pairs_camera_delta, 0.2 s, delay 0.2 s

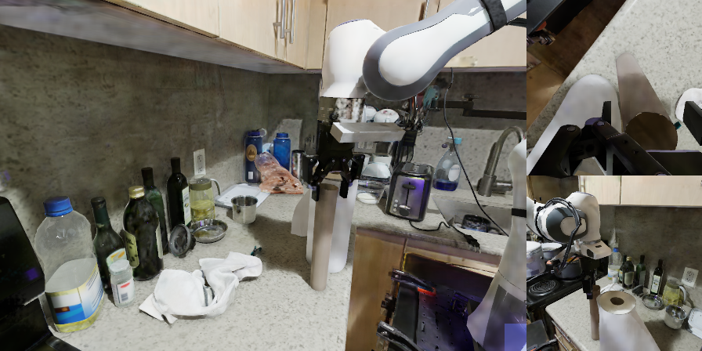R 152 47 585, -2 95 32, -95 8 -29, 69. Camera 486, 2 -95 -32

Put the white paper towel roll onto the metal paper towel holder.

position x=-1 y=-19 z=-6 rotation rx=-0.2 ry=+0.1 rz=-0.4 grip=-1
